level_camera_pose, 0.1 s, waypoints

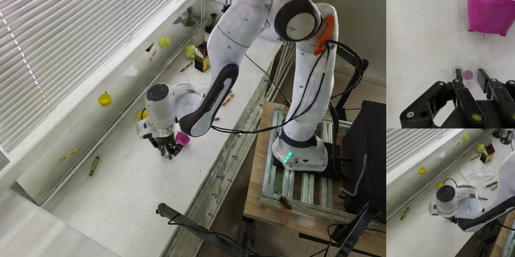R -95 985 651, 2 100 1, 89 -1 -46, 31. Camera 1004, 0 78 62, 100 -1 0
R476746413502600501589499454031

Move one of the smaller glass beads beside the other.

R477747413500600500589500454032
